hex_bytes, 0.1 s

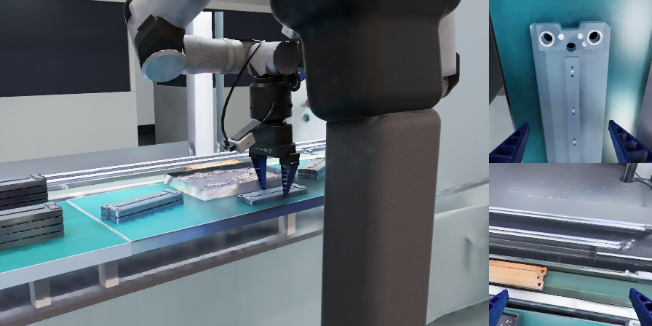R 100 68 1386, -59 58 56, 69 0 73, 103. L 63 278 1047, 0 100 0, -61 0 79, 71. Camera 298, 0 21 98, 100 0 0

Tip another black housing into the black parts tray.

8008008008008008000008388027498098067FF4E6
